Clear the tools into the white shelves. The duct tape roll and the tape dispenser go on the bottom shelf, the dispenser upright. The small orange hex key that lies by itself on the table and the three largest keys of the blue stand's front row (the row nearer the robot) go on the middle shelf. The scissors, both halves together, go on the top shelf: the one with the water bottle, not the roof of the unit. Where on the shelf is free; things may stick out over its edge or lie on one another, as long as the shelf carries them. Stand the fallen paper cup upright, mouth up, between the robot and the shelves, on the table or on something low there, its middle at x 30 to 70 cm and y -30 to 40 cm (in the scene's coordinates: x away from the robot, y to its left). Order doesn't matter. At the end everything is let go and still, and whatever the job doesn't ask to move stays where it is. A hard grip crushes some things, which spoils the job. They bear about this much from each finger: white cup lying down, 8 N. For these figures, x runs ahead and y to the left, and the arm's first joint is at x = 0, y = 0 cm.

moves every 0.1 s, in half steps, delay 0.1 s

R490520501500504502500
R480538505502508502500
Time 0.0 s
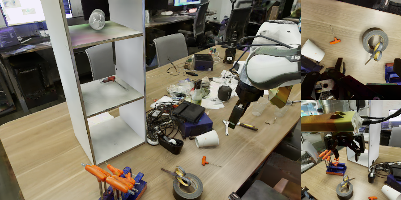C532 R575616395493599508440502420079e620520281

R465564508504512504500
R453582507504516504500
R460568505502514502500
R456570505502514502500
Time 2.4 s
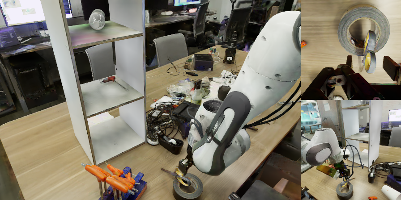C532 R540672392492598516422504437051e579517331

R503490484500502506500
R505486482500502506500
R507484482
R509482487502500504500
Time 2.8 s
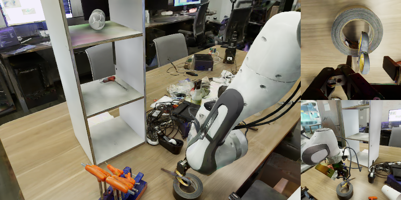C532 R538673389490598514421500439051e579517331

R511482493
R512482497
R514484501
R514486501
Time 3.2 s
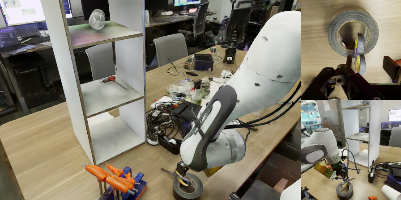C532 R537672388488598513420498440051e580516330

R514486501
R512486501
R508488501
R504492500
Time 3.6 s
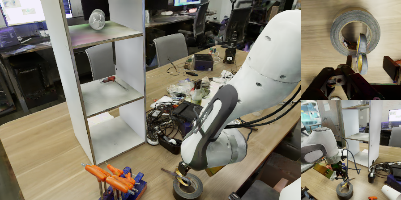C532 R539671388488598515421499439051e580516329

hold
hold
R498504500
R498504500
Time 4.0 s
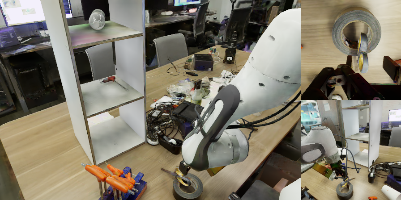C532 R539670388488598516421500439051e580515327

R498504500
R498504500
R498504500
R498504500
R496504500
R496504500
R496504500
R496504500
R496504500
R496502502
R496502502
R498500502
hold
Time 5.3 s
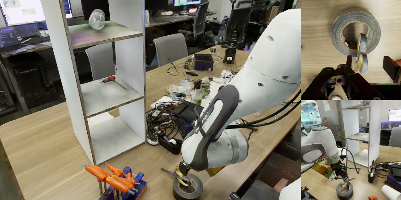C532 R539670388488598515421500439051e580515327

hold
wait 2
R498516502
R496534504
R493552508
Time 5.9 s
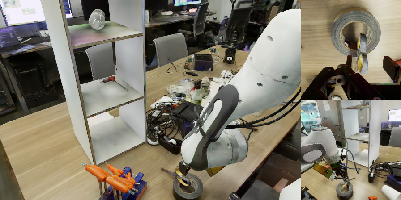C532 R539671388488598515421500439051e580516329

R489564509
R487574511
R487578513
R487570513
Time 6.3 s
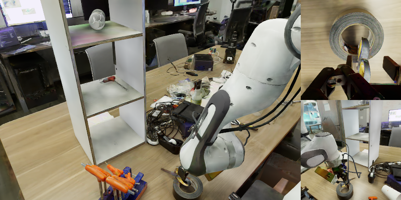C532 R539678388488598514421500439051e577520338

R489562513
R489548513
R491536511
R493520510
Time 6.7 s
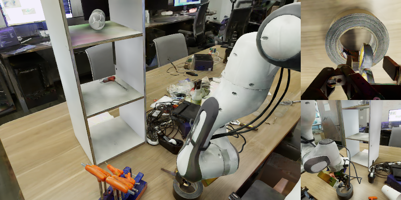C532 R537688389488598513420499440051e573526348

R495510508
R497502508504498500460
R498500506504498500460
R500498506504498500460
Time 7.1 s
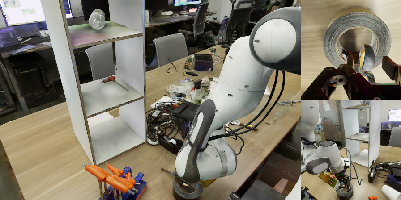C532 R537689390488598513420499440043e572528350

R500500504504498500461
R500500502504498500470
R500500500502500500479
R500500498500500500483
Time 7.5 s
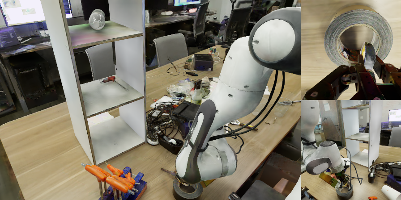C532 R537689391488598515421500439016e572528351

R500500496500502500483
R500500496500502500483
R500500496
R500500496
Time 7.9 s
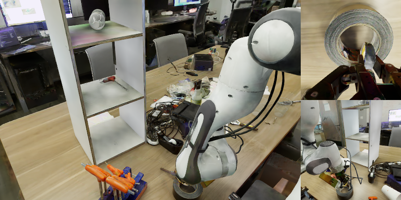C532 R537689391488598515421500438016e571528351

R500500496
hold
R502486496
R502472498
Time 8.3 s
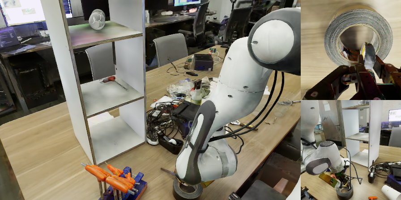C532 R537689391488598515421500439016e571528350

R502456498
R502440498
R500422498
R500412496
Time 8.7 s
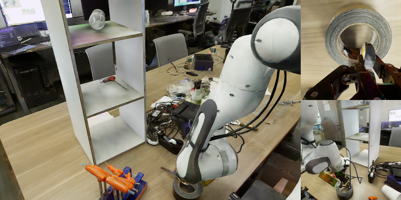C532 R537686391488598515421500439016e572526348

R502426494
R504444494
R507462492
R507476492
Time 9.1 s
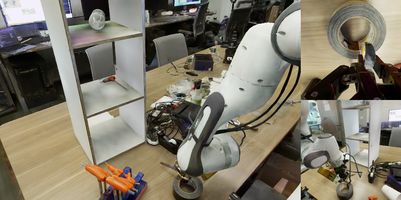C532 R536679391488598516421500439016e575521340

R504482494
R504484496
R502484498
R502486500
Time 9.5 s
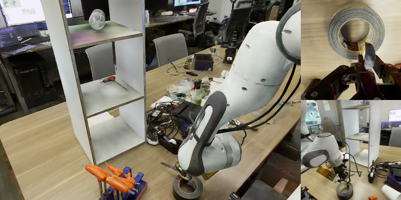C532 R537678390488598515421500439016e576520338

R502490500
R502496500
hold
hold
